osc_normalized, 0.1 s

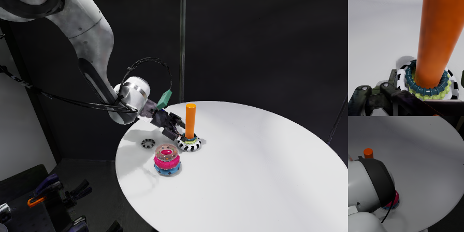R 680 -66 55, 52 -69 -51, -80 -60 -1, 88. Camera 185 -493 500, 61 63 -48, 71 -70 -1

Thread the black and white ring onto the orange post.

[-0.064, 0.076, 0.032, 0.000, 0.000, 0.000, -0.99]
